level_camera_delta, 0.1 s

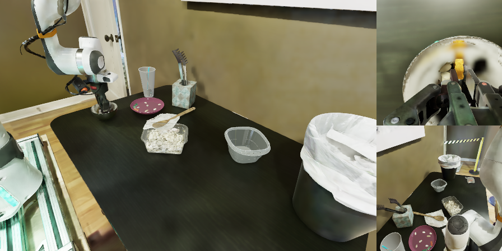R -397 487 807, 0 100 -1, -64 1 77, 18. Camera 519, 3 56 83, 100 -5 0

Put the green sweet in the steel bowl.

R499500502501501501499
